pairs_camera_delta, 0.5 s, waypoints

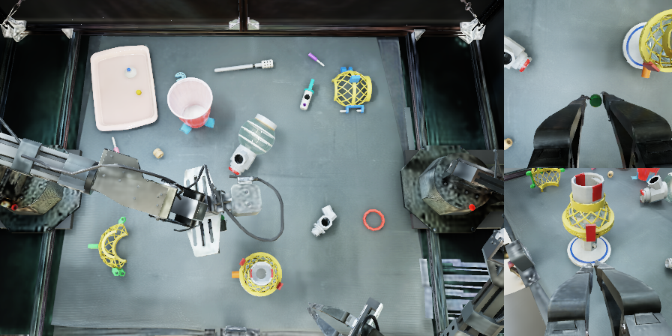R 117 272 781, -78 -41 46, 56 -80 23, 0. L -61 96 780, 33 22 92, 16 95 -28, 12. Camera 934, 1 -27 -96

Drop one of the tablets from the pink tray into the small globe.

R: position x=+0 y=+0 z=+0 | L: position x=+46 y=+52 z=-34 rotation rx=+0.0 ry=+4.3 rz=+12.0 grip=-4
